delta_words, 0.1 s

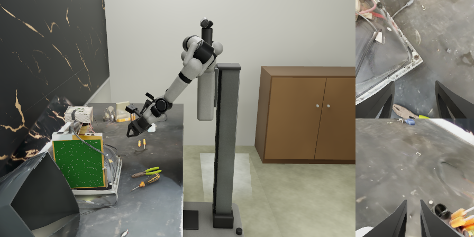R -229 730 2092, -74 41 -53, -64 -21 74, 15. L -223 639 1538, -62 70 36, 50 0 87, 49. Base. Camera 842, 0 34 94, 100 0 0

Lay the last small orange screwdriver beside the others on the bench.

R left 2 away 30 tipnear 4 cw 3 tipleft 1 open 1 L right 0 tipaway 0 open 1 B500500500
